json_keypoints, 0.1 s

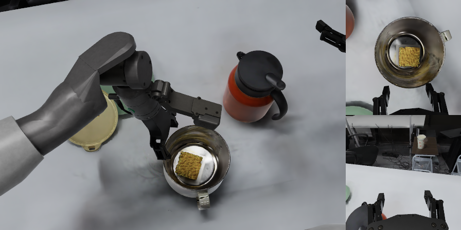R 468 -336 305, 93 25 -26, 26 -97 -3, 72. L 364 13 132, -21 -25 -95, -90 42 9, 67. Camera 133 61 870, 36 -8 -93, -23 -97 0
{"right": {"points": [356.2, -366.8, 335.5, 456.3, -291.6, 306.1, 479.9, -380.9, 303.5]}, "left": {"points": [388.6, 42.6, 245.8, 324.3, 31.5, 136.0, 403.2, -5.2, 128.3]}}

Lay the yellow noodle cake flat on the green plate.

{"left": {"points": [385.8, 31.3, 245.1, 320.7, 25.6, 135.6, 396.7, -13.9, 126.4]}}
